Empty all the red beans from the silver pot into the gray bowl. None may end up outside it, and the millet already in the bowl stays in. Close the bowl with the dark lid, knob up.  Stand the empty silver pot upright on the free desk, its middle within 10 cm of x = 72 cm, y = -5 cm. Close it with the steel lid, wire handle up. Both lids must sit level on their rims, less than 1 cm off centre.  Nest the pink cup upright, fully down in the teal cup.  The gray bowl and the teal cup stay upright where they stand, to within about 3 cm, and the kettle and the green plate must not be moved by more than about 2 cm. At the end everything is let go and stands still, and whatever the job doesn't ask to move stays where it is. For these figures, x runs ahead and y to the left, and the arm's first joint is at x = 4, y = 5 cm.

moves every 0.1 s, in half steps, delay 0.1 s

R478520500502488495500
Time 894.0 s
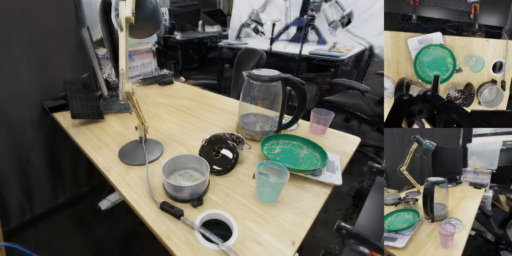C529 R586494357493598482434482427088e660431273

R458542501505476492500
R449550502505470490500
R442562505508464486495
R440566510509460484495
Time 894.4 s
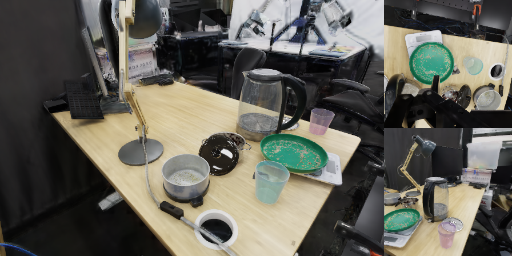C529 R581498356497598483440484421088e659430276

R451554512508466486500
R449556513508462486500
R446558515509458486500
R454546514508464488500
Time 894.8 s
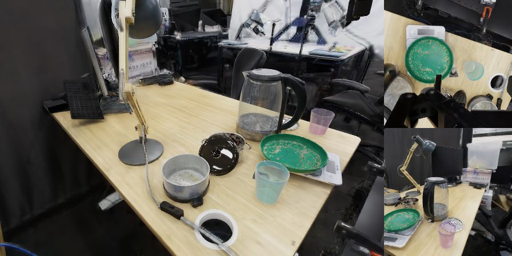C529 R572507356506599486454490412083e653426282

R449550511509462486495
R443554513509458486495
R454542514508466488500
R447546514508462486500
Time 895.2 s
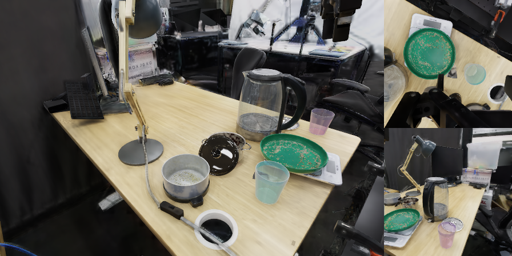C529 R565516356515599491471496404078e646423288

R441548519509458486500
R451536519506466489500
R444542515508462486500
R438548517507458484500
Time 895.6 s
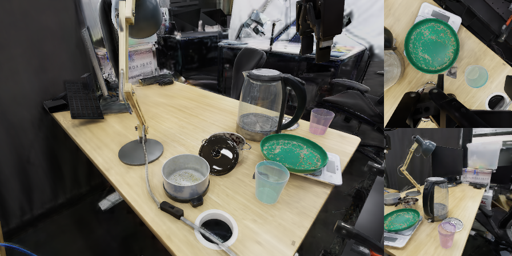C529 R558523356522598498488500401078e638422293

R449536518506466489500
R441542514508462486494
R436548516508458486494
R448534516506466489495
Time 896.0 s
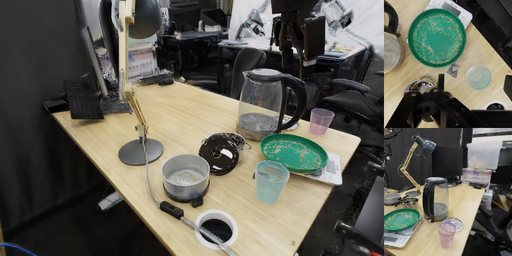C529 R551530357528596505506504400075e630421298

R441542514506464487500
R436548516508458486500
R446536516506466489500
R439544513506464487500
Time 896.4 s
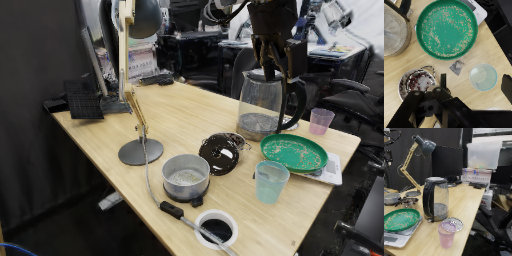C529 R544537357532594514524506403072e621422303

R432550513508458486500
R444538515506466489500
R438546511506464487493
R432550513506460487493
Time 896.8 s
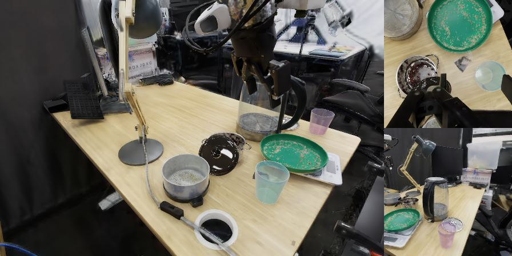C529 R537544358535591522541507409071e612424307

R441540514505466490495
R436548512506464489500
R430552512506460487500
R438542511506466489500
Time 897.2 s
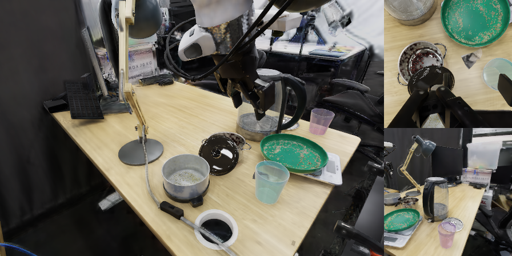C529 R530551358536588531556506418065e603427310

R432550511506464487495
R428556513506462487495
R434550512505466490500
R432560513505464490500
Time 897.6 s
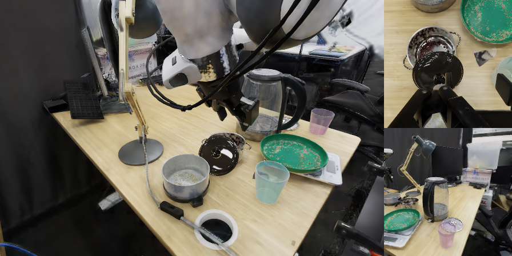C529 R522559359535585540570505429060e594431313

R434564517505464490500
R436564518505464490500
R452564521503472490500
R468558523503480492500
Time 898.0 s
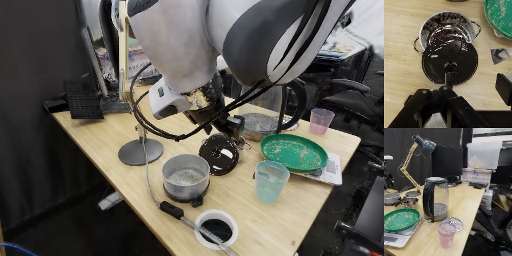C529 R515568360532582548581502442060e585437315

R478548528502484495500
R485538527503488497500
R486528525502490499500
R487520522502490499500
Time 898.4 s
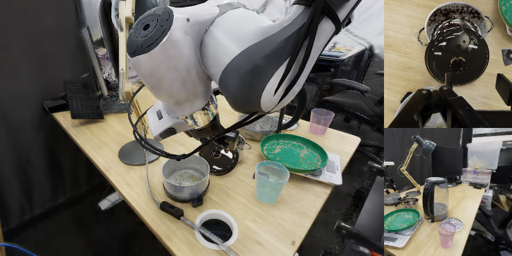C529 R514576362532580551585500447060e580441318

R486516520502492499500
R488516518502492499500
R488516518502492499500
R489518517502492499500
